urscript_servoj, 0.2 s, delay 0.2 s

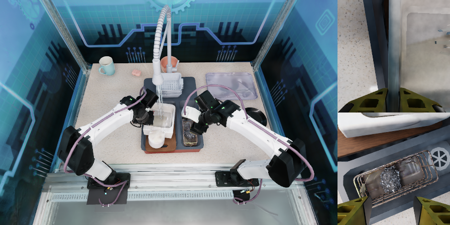R joints 38 74 62 -54 -8 -31, 220 -103 162, 22 36 -90, 94 -34 10, 44. L joints -38 87 67 -56 -8 -30, 265 128 128, 29 -3 -96, -12 -99 0, 10. Camera -166 13 940, 50 0 -86, -1 -100 -1
servoj([0.6666, 1.2950, 1.0812, -0.9374, -0.1434, -0.5453]) # right
rq_move(134) # right
servoj([-0.6599, 1.5124, 1.1731, -0.9694, -0.1452, -0.5273]) # left
rq_move(228) # left

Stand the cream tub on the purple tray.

servoj([0.7046, 1.1402, 1.0570, -0.8681, -0.0915, -0.2266]) # right
rq_move(133) # right
servoj([-0.7136, 1.4169, 1.1601, -0.9228, -0.1079, -0.2940]) # left
rq_move(255) # left
